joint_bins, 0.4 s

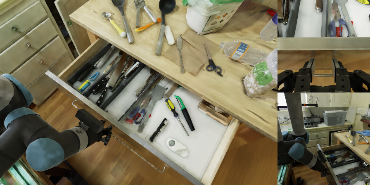R joints -265 -77 159 -173 -53 -89, 302 -226 -66, 60 4 -80, 7 -100 0, 29. Camera 232 -451 612, 35 29 -89, 64 -76 1

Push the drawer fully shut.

140 147 124 101 136 145 86
